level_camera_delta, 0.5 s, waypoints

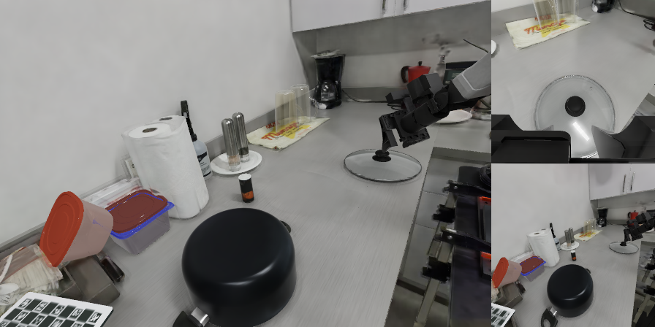R 444 366 719, -13 64 76, 98 -1 18, 71. Camera 466, -6 44 89, 99 13 0

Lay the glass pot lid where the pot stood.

R494548566501502501499
